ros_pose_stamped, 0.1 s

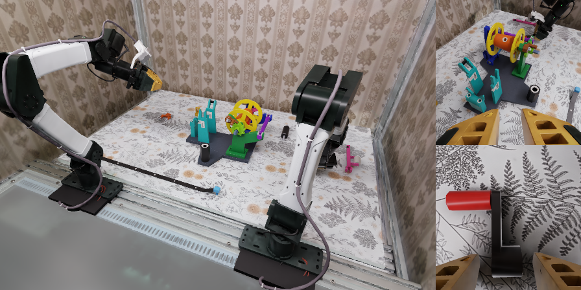R 363 -345 17, 43 14 -89, 34 -94 1, 45. L 262 183 276, 41 -80 -43, -88 -47 4, 19. Camera -405 -304 598, 76 31 -58, 38 -92 0
right_pose: {position: {x: 0.3625, y: -0.3445, z: 0.0166}, orientation: {x: -0.958, y: -0.167, z: -0.233, w: 0.033}}
right_gripper: {position: 0.0450}
left_pose: {position: {x: 0.2620, y: 0.1828, z: 0.2756}, orientation: {x: 0.731, y: -0.428, z: 0.448, w: 0.286}}
left_gripper: {position: 0.0186}

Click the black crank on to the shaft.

right_pose: {position: {x: 0.3624, y: -0.3451, z: 0.0164}, orientation: {x: -0.958, y: -0.167, z: -0.231, w: 0.031}}
right_gripper: {position: 0.0415}
left_pose: {position: {x: 0.2619, y: 0.1827, z: 0.2757}, orientation: {x: 0.730, y: -0.428, z: 0.448, w: 0.287}}
left_gripper: {position: 0.0174}
